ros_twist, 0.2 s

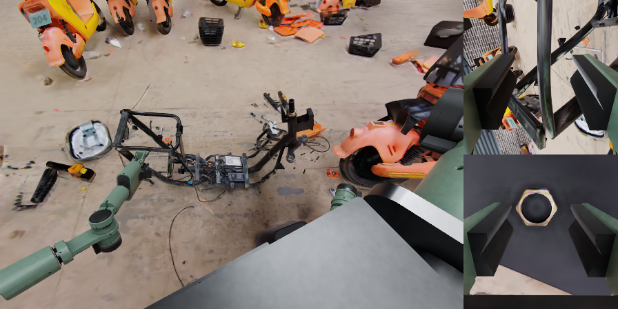R 207 -417 256, 1 0 -100, 94 35 1, 42. L 740 32 493, 82 -40 -40, -29 32 -90, 41. Base. Head -27 50. Camera 99 -29 1164, 58 -29 -76, -45 -89 0

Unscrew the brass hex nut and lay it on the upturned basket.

right_twist: {linear: {x: 0.013, y: -0.003, z: 0.133}, angular: {x: 0.00, y: 0.00, z: 0.00}}
right_gripper: {position: 0.043}
left_twist: {linear: {x: 0.000, y: 0.000, z: 0.000}, angular: {x: 0.00, y: 0.00, z: 0.00}}
left_gripper: {position: 0.042}
cmd_vel: {linear: {x: 0.000, y: 0.000}, angular: {z: 0.00}}
head: {pan: 0.00, tilt: 0.00}
